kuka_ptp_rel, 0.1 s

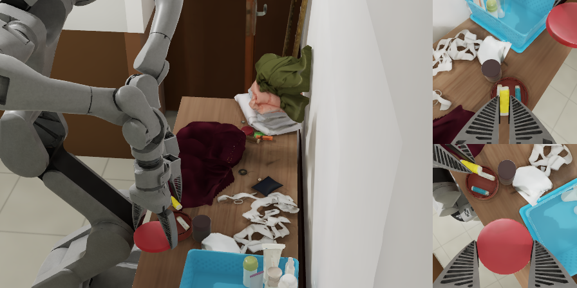R joints 72 -70 -158 -112 37 -50 55, 426 -406 153, 0 1 -100, 91 -42 0, 108. L joints -32 1 119 -101 -144 18 44, 421 -203 98, 30 -30 -91, -71 -70 0, 18. Camera 787 -1484 1261, -15 79 -59, 98 18 0

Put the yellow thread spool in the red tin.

R: GRIP(83.7)
L: PTP_REL {A1 -0.09, A2 -0.03, A3 -0.02, A4 -0.02, A5 -0.09, A6 0.24, A7 0.09}
L: GRIP(11.2)
